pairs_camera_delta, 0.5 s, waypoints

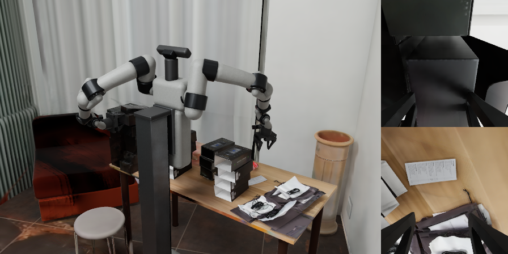R 398 116 1917, -3 90 44, 93 -14 34, 59. L -368 -43 1941, 70 -24 67, 0 -94 -34, 50. Camera 969, 0 -94 -34

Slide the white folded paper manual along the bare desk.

R: position x=+0 y=+0 z=+0 grip=+1 | L: position x=-1 y=+12 z=+7 rotation rx=+0.2 ry=-0.2 rz=-0.3 grip=-9
